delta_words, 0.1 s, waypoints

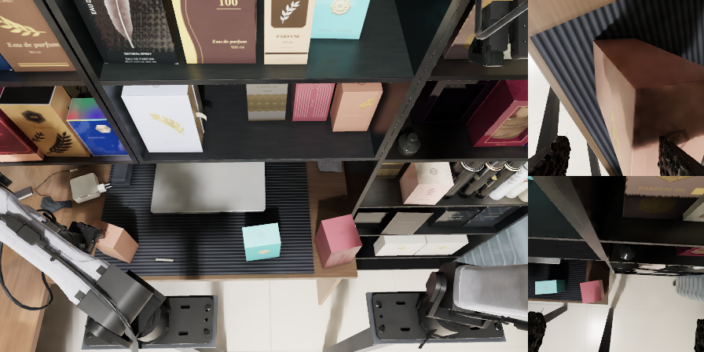R 315 364 369, -1 88 47, 100 0 2, 94. L -438 979 306, 11 96 25, 33 -27 90, 58. Camera 1132, 0 89 47, 100 0 0

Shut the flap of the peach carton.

R right 0 L up 20 tipleft 1 open 1
